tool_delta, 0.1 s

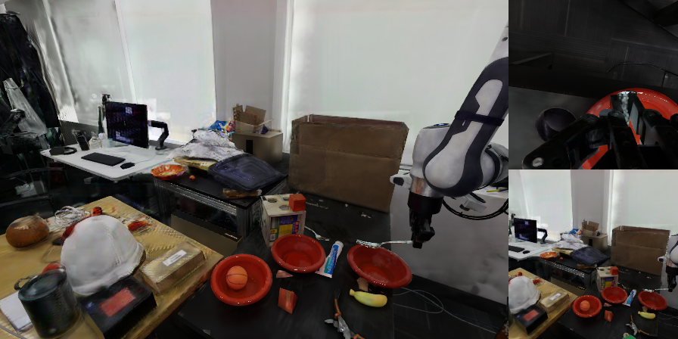R 487 434 532, 11 99 -4, -35 1 -94, 14. Camera 564, 0 36 93, 100 -1 0

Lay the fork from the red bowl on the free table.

R485460497499489499486
